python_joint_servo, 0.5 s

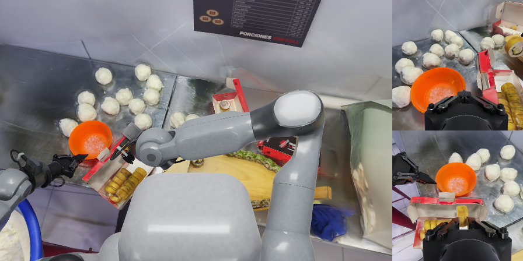R joints 42 77 -79 109 135 -27 43, 400 189 212, 30 43 -85, 82 -57 0, 16. L joints 144 -12 -86 -112 -59 13 21, 409 345 146, 61 -46 -64, -60 -80 0, 0. Camera -22 -46 1253, 43 1 -90, 0 -100 -1
right.servo_j([0.728, 1.337, -1.375, 1.907, 2.359, -0.469, 0.746])
right.gripper.move(0.016)
left.servo_j([2.512, -0.211, -1.503, -1.954, -1.026, 0.228, 0.372])
left.gripper.move(0.000)

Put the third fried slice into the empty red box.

right.servo_j([0.693, 1.305, -1.356, 1.816, 2.428, -0.343, 0.846])
right.gripper.move(0.014)
